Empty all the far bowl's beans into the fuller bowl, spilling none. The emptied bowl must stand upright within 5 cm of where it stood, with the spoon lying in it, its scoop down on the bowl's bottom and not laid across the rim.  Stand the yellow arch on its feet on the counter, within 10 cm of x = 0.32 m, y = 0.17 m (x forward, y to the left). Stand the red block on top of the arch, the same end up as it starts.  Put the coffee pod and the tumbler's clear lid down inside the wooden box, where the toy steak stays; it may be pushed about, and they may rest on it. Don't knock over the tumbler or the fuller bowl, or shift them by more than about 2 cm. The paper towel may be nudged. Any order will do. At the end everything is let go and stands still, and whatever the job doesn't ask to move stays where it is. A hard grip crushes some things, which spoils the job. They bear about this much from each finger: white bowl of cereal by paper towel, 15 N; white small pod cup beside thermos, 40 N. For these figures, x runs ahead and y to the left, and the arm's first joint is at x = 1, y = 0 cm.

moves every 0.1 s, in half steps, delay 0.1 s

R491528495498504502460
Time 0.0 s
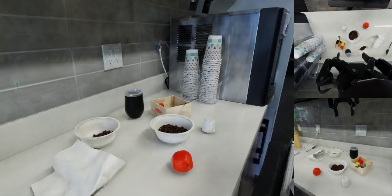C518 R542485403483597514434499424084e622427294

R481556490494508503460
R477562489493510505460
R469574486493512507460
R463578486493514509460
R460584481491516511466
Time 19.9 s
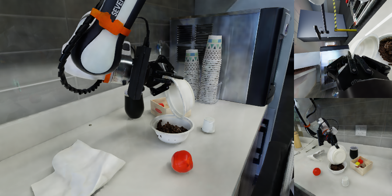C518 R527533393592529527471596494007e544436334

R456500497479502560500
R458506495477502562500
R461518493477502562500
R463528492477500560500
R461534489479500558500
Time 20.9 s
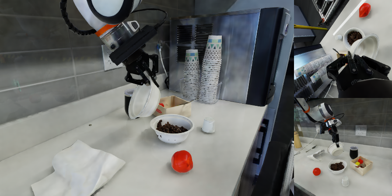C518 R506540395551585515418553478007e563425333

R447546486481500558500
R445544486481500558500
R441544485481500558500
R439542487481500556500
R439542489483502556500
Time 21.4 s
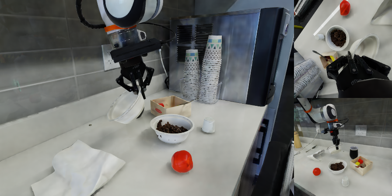C518 R493550393518598505406519473007e567424334

R437542491483502556500
R432544494485502557500
R430548496486502555500
R426554497488502553500
R423558501488502553500
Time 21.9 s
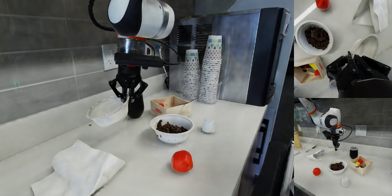C518 R479557391482598493405481473007e566425336

R439572505491502541500
R456578511497502530500
R468574514498502520500
R472564515500502516500
R480554518501504512500
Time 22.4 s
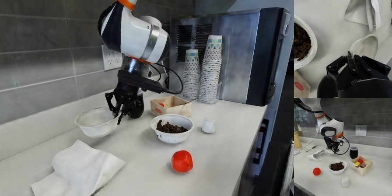C518 R470569389462591486412459475007e558430343

R486542518501504508500
R490534517502504504500
R492528515502504504500
R494522515504506504500
R496522514504506504500
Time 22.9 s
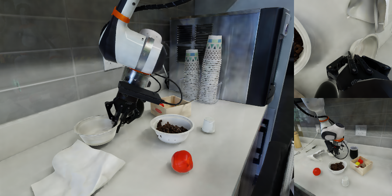C518 R468576389459590485413457475007e553435348

R498522514504506502500
R498522514502506502500
R498518514502506502500
R498512514502504502500
R498508514504504504500
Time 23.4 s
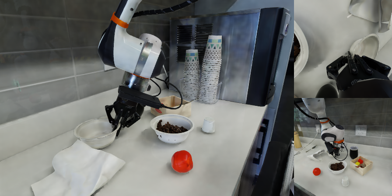C518 R468580389459590486413457475007e552436349

R498506514504504504500
R501504512502506502500
R501504512502506502500
R501504510
R499502508
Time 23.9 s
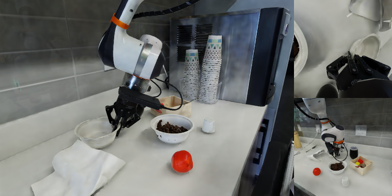C518 R468580390458590487414456475007e552437350

R500502504
hold
hold
hold
hold
R500500498500500500511
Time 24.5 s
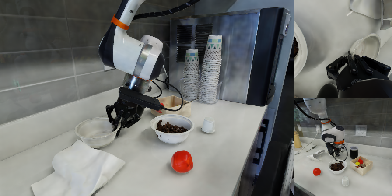C518 R468580391458590488413456476007e552437351

R500500498500500500511
R500500498500500500510
hold
hold
hold
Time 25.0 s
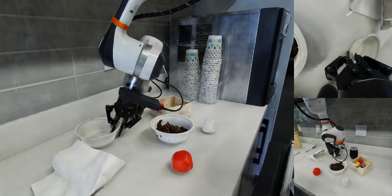C518 R468580391457590488414456476018e552437350

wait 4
R514474504
R527448507
R541420511
R555400510
R581400510499494494522
R601406512501490488522
R615430515504486484519
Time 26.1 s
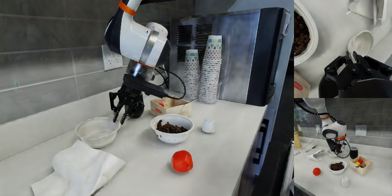C518 R472569396457590490414456473025e558431346

R619450516504484482511
R619466516504484480500
R594480505502488482500
R592482507502488482500
R594480509502486482500
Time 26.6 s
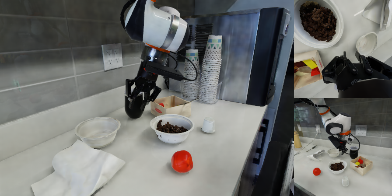C518 R489561403465593492415464462041e568425341

R603476516504484480500
R587478510502488484500
R591476513502488484500
R595476513504484482500
R605476518504482480500
